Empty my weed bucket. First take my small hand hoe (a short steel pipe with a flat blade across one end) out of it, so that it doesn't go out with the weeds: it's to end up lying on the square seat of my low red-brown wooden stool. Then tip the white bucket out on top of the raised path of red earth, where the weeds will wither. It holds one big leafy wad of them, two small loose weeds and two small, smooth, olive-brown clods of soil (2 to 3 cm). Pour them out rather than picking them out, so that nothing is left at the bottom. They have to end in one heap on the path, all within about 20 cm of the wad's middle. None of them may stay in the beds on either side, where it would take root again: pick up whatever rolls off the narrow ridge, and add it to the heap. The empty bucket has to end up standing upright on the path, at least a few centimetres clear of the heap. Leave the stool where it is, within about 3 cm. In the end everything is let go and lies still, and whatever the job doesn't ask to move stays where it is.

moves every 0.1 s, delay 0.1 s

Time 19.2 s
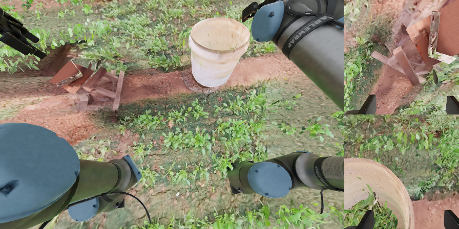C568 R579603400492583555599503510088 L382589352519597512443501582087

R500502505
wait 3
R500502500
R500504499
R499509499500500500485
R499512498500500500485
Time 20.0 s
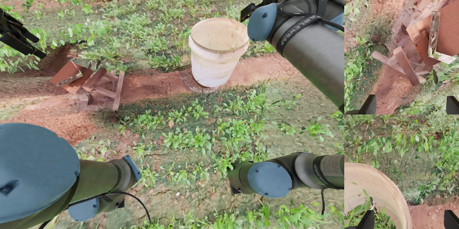C568 R579605403492583555599503510087 L382589352519597512443501582087

R499514498500500501474
R500515498499500501488
R500515498499500500482
R500516498500500500493
R500516497500500500489
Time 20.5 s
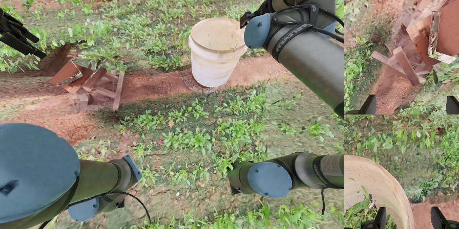C568 R579611403491583555599504510057 L382589352519597512443501582087

R500515497
R501515498500500500493
R501515498
R501515498500500500494
R501514498
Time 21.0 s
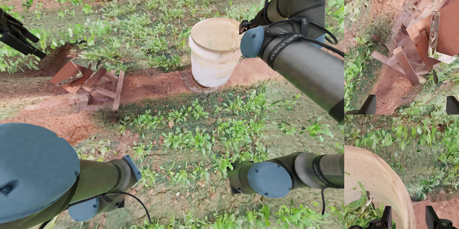C568 R579618402491583555599504510047 L382589352519597512443501582087

R501511499
R501508499
R501504499500500500460
R500503499500500500460
R500501499500500500460
